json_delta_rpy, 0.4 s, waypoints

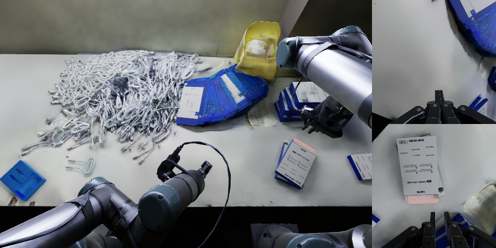R 389 -433 145, 4 -5 -100, 63 78 -2, 19. L 236 -52 106, 43 -38 -82, 61 -54 58, 0. Camera 87 13 757, 46 0 -89, 1 -100 0

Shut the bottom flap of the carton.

{"right": {"position": {"x": 0.7, "y": 0.1, "z": 15.2}, "rotation": {"roll": 0.0, "pitch": -0.1, "yaw": 0.0}}, "left": {"position": {"x": -0.2, "y": 0.1, "z": -0.2}, "rotation": {"roll": 0.0, "pitch": -0.1, "yaw": 0.0}}}
